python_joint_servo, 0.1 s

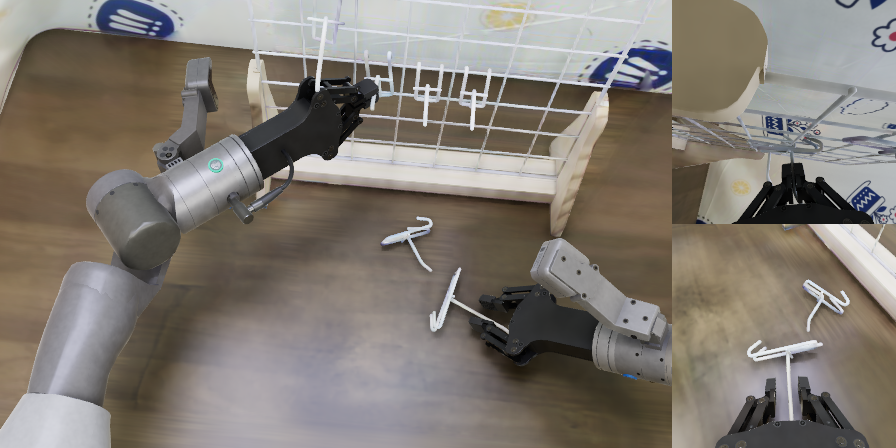R joints 24 37 -49 -68 23 1 41, 450 -97 28, 31 77 -56, 93 -38 0, 21. L joints -21 9 7 -69 -119 45 15, 593 50 230, 65 -76 -3, 19 12 97, 3. Camera 131 36 905, 42 4 -90, 10 -100 0
right.servo_j([0.411, 0.639, -0.854, -1.183, 0.393, 0.017, 0.711])
right.gripper.move(0.021)
left.servo_j([-0.374, 0.155, 0.114, -1.203, -2.079, 0.782, 0.254])
left.gripper.move(0.003)

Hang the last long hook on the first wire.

right.servo_j([0.420, 0.610, -0.863, -1.130, 0.381, -0.011, 0.709])
right.gripper.move(0.022)
left.servo_j([-0.404, 0.166, 0.141, -1.160, -2.082, 0.782, 0.226])
left.gripper.move(0.000)
